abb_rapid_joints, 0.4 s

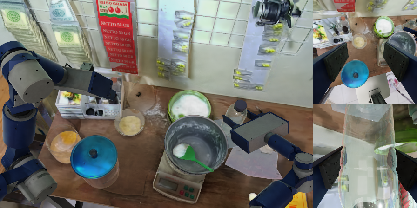R joints -77 115 144 -87 32 74 85, 583 -260 108, 70 45 -56, -54 84 1, 64. L joints -128 -111 124 -115 -5 130 -35, 466 146 359, 37 -27 -89, -21 -96 20, 58. Camera 62 -47 1013, 51 6 -86, 11 -99 0
T_ROB_R: MoveAbsJ [-76.7,114.8,143.7,-87.4,31.9,74.3,84.8], vmax, fine, tool0;
T_ROB_R: g_MoveTo 63.8;
T_ROB_L: MoveAbsJ [-127.6,-111.0,124.3,-115.4,-5.5,129.7,-34.8], vmax, fine, tool0;
T_ROB_L: g_MoveTo 58.4;

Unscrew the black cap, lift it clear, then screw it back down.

T_ROB_R: MoveAbsJ [-76.7,114.5,143.7,-86.6,32.7,73.7,84.3], vmax, fine, tool0;
T_ROB_R: g_MoveTo 23.3;
T_ROB_L: MoveAbsJ [-127.6,-110.8,124.3,-115.1,-5.3,129.7,-34.9], vmax, fine, tool0;
T_ROB_L: g_MoveTo 57.7;
